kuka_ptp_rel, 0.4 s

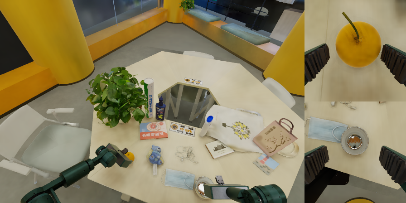R joints -126 99 91 -129 -10 74 9, 241 -301 202, 32 -1 -95, 0 -100 1, 80. L joints 63 100 -65 -36 -5 43 2, 445 173 58, 27 -25 -93, -67 -74 0, 80. Torso joints 177. Base. Camera 61 0 1003, 69 0 -73, 0 -100 0

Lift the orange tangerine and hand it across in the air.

L: PTP_REL {A1 -4.57, A2 2.14, A3 0.11, A4 12.63, A5 -1.27, A6 -7.83, A7 0.31}
